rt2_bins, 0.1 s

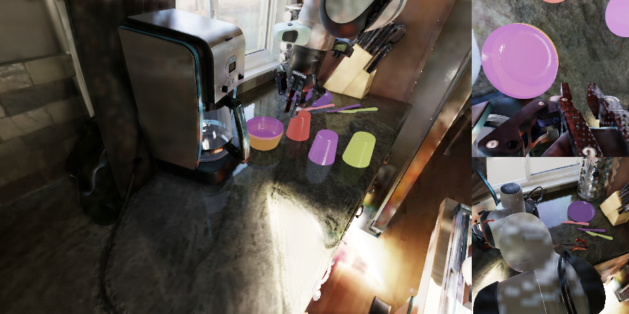R 535 -8 150, 12 3 -99, -99 10 -12, 24. Camera 263 537 442, 51 -61 -61, -75 -66 2

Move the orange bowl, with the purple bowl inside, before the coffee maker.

0 130 126 125 126 127 135 186
